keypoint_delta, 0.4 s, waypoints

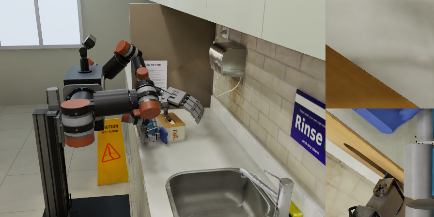R -12 783 1763, 95 0 33, 33 1 -95, 0, tips -98 -79 125, -88 -94 123, -50 -87 90, -26 -103 88. L 95 731 1845, 13 92 38, 99 -12 -4, 142, tips -103 39 146, -158 206 126, -126 219 128, -95 235 127. Camera 840, 0 34 94, 100 0 0

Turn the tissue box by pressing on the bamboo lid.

R504500502500500499500500499t501500500i500501499m500500500r500500500 L500500500504499500496500500t500500500m500500500
